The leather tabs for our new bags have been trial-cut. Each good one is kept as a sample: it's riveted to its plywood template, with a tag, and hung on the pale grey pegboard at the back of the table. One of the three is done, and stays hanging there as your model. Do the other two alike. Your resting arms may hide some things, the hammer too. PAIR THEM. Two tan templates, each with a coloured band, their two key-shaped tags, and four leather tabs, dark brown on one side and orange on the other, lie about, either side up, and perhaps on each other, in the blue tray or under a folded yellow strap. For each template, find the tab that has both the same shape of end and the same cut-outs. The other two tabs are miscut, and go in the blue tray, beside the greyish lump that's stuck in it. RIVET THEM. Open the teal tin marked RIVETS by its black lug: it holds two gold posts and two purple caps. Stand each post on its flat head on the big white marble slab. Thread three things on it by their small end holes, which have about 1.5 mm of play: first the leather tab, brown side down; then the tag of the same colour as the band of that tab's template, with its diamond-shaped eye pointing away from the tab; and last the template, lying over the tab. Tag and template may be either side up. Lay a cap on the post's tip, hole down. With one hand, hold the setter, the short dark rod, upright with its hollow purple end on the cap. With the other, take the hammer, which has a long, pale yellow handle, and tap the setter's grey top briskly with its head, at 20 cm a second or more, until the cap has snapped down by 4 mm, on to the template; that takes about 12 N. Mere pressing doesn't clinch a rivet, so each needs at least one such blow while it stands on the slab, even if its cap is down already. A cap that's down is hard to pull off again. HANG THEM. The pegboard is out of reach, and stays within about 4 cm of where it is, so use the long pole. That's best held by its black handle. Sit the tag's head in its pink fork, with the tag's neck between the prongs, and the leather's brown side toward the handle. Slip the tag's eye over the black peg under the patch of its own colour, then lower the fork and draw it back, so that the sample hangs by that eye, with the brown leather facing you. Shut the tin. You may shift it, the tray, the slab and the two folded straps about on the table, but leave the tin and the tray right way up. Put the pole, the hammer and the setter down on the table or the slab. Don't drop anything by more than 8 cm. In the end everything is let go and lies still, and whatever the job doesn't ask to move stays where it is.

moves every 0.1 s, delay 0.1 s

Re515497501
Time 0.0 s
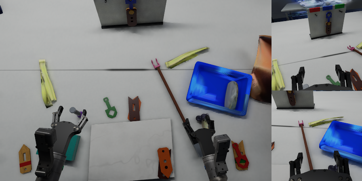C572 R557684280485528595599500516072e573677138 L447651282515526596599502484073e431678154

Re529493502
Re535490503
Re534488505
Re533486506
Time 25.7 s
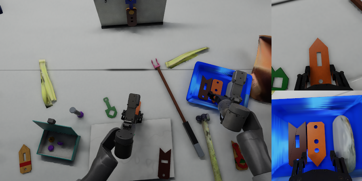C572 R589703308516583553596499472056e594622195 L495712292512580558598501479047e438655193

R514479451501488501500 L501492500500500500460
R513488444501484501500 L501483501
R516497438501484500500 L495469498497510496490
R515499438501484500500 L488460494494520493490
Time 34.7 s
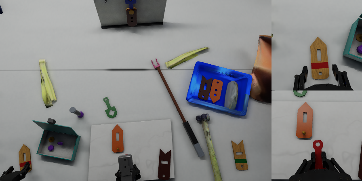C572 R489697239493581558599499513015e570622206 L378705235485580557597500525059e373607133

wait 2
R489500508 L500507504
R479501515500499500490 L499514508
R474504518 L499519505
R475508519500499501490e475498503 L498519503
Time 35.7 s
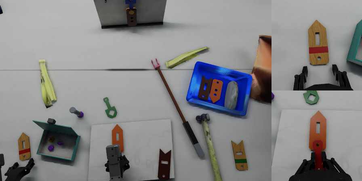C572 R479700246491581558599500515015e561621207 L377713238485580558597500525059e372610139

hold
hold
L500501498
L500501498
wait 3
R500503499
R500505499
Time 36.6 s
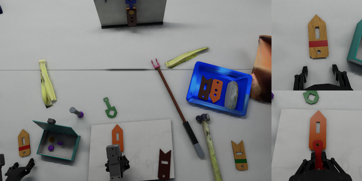C572 R479701246491581558599500515015e561622207 L377713238485580558597500525059e372610139

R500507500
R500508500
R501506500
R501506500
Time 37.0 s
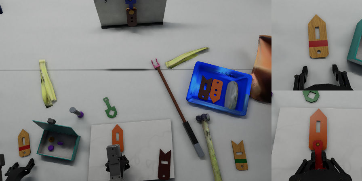C572 R479703246491581558599500515015e560623207 L377713238485580558597500525059e372610139

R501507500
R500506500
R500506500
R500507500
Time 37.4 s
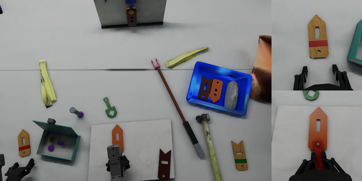C572 R479705246491581558599500515015e560624206 L377713238485580558597500525059e372610139

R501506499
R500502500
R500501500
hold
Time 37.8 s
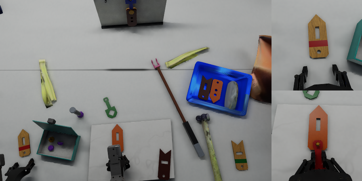C572 R479707246491581558599500515015e560625206 L377713238485580558597500525059e372610139

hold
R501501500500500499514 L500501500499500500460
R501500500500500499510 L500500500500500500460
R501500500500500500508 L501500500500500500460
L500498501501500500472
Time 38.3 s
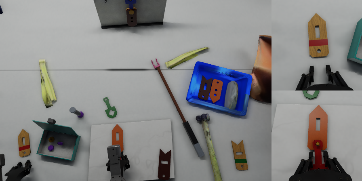C572 R479707246492581558599499515024e560624206 L377713237485581557597501525015e372609138

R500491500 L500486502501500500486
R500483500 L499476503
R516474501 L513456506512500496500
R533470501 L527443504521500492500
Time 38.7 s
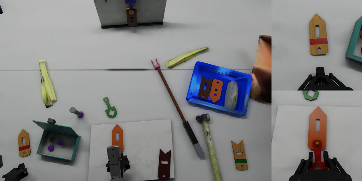C572 R481702245491581558599500515024e565622206 L380705237487578561597497524000e373607133

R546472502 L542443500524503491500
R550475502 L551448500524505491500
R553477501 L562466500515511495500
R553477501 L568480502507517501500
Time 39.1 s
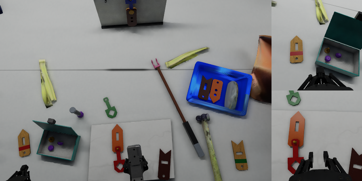C572 R502692246492581558599500515024e583614203 L400686236501558581597481513000e374603123

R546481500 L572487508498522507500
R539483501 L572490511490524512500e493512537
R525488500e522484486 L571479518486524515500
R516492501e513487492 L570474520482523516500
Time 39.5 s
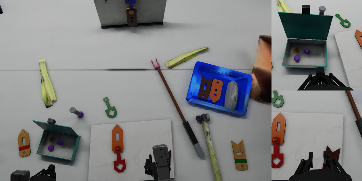C572 R517686246492581558599500515024e597608197 L428684237515573567598495483000e374607137

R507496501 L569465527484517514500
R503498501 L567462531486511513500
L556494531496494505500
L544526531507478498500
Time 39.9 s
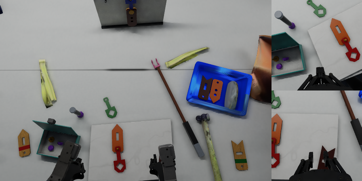C572 R519685246492581558599500515024e600606195 L453676248508586550596506473000e381618169

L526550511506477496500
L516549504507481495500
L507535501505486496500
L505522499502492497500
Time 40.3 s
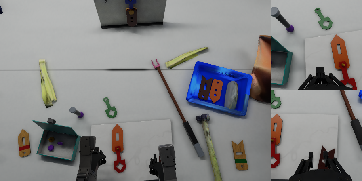C572 R519685246492581558599500515024e600606195 L460694251497581558600502502000e390627181

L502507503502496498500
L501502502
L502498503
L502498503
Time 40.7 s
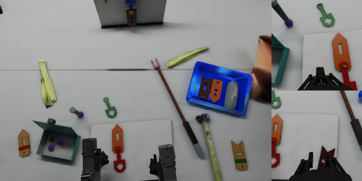C572 R519685246492581558599500515024e600605195 L461696251496581559600501505000e391629182

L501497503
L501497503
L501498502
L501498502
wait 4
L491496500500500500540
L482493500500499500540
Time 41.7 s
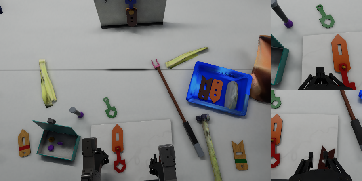C572 R519685246492581558599500515024e600605195 L460696251497580559600500505010e389628180

L462486501500498501540
L448481500500498500530
L437479501501497500518
L434480500500496501508
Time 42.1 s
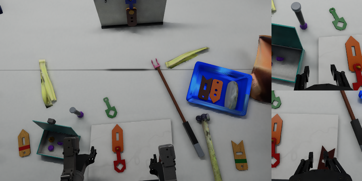C572 R519685246492581558599500515024e600605195 L442689252496580559600500507058e381622169

L433491500500495501500
L434500501501493500500
L431507498499491501500
L431509497499490501500
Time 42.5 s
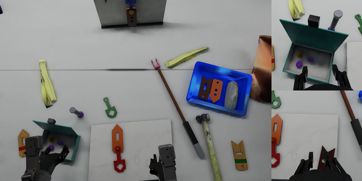C572 R519685246492581558599500515024e600605195 L416687252491580559599500515059e375615153

L432515497499493501500
L434521497499495501500
L435526496499496501500
L436528496499497501500
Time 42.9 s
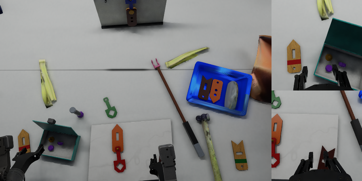C572 R519685246492581558599500515024e600605195 L390694253487580559598500522059e373612146

L448527495498497501500
L460524495498497501500
L481517497
L493512497
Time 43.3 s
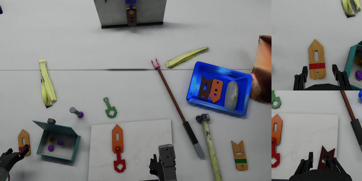C572 R519685246492581558599500515024e600605195 L374703252485580558597501525059e373612145

L500507498
L500504498
L500502498
L500502498
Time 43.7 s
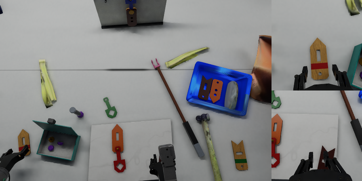C572 R519685246492581558599500515024e600605195 L374704252485580557597501525059e373612145

L499502498
L499502498
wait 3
L499507504
L498513507
L500518507
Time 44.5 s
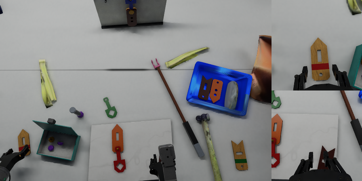C572 R519685246492581558599500515024e600605195 L373707253485580557597501525059e373613147

L499518505
L500514502
L500508501
L501504501
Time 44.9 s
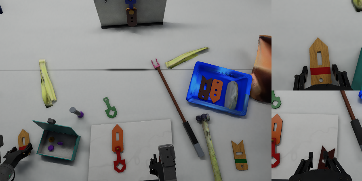C572 R519685246492581558599500515024e600605195 L373712254485581557597501525059e374616150

hold
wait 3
L500501500
L500502500
L500502500
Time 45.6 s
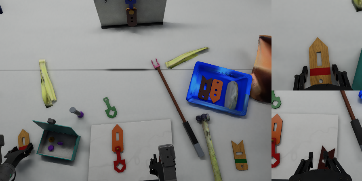C572 R519685246492581558599500515024e600605195 L373713255485580557597501525059e374616150

L500502499
L500502499
L501502498
L501502498
L500502498
L500502498
L501502498
L501501498500499499460
L500500499500500499460
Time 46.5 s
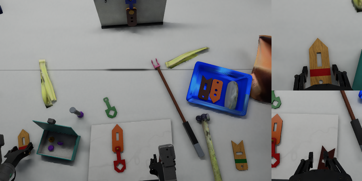C572 R519685246492581558599500515024e600605195 L373712255485580558597500525048e374616151

L500500498499500500460
L500500498499500500460
L500490499500500500460
L500480499
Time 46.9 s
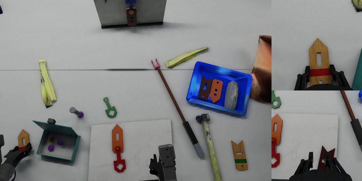C572 R519685246492581558599500515024e600605195 L374712254485581557597501524047e374615149

L513464493497504505490
L527452487494509511490
L543449484492514511490
L548452482491515510490
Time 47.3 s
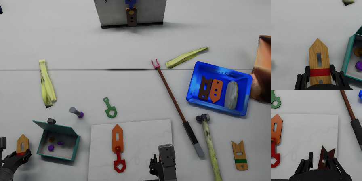C572 R519685246492581558599500515024e600605195 L383698246481585548598516512047e373612146

L552455483491514502490
L554457483491513494490
L556462488493509483490
L560468492494506475490
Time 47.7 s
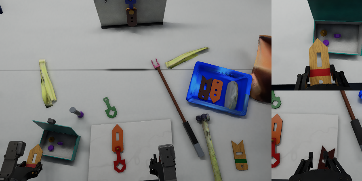C572 R519685246492581558599500515024e600605195 L407684237498593536599506491047e373611145

L560480500498501471490
L562490508501497469490
L561506513504494480490
L558517518507492491490
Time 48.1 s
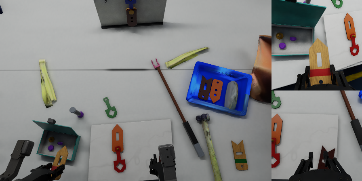C572 R519685246492581558599500515024e600605195 L432681239531587537595469494047e374612150

L560525519510493505490
L554529522512492516490
L553525517511495518490e532545563
L544522515509495519490e541546559
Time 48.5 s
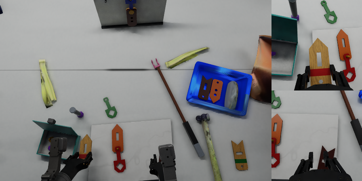C572 R519685246492581558599500515024e600605195 L452692248510583554599488501047e381621167

L532515511506496512490
L520509506503498507490
L505503505502498503490
L503500503
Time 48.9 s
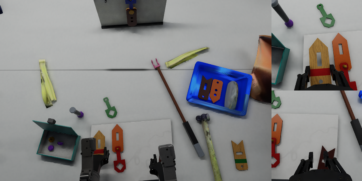C572 R519685246492581558599500515024e600605195 L461696251497581559600501505047e391631180

L499498502
L500497502
L500497502
L500497502
L500498502
L500498501
L500498501
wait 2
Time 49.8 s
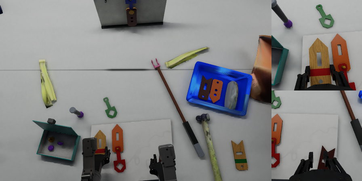C572 R519685246492581558599500515024e600605195 L461696251497580560600500505047e392632182

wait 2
L510500505
L520500509
L531500513
L536500515
